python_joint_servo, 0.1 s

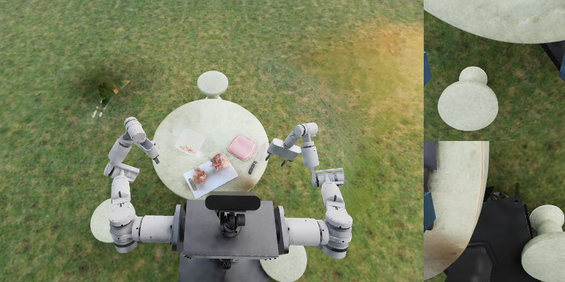R joints -44 71 74 -75 40 119 35, 458 -310 87, -10 18 -98, -31 -94 -14, 94. L joints -142 -67 123 -106 -63 131 -15, 415 417 231, -5 -4 -100, -65 -76 6, 94. Camera -121 42 1355, 50 3 -87, 2 -100 -2
right.servo_j([-0.773, 1.245, 1.287, -1.315, 0.701, 2.081, 0.610])
right.gripper.move(0.094)
left.servo_j([-2.486, -1.163, 2.149, -1.850, -1.104, 2.293, -0.266])
left.gripper.move(0.094)

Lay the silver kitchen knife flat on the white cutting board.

right.servo_j([-0.722, 1.383, 1.259, -1.103, 0.649, 1.975, 0.720])
left.servo_j([-2.479, -1.161, 2.149, -1.857, -1.104, 2.292, -0.269])
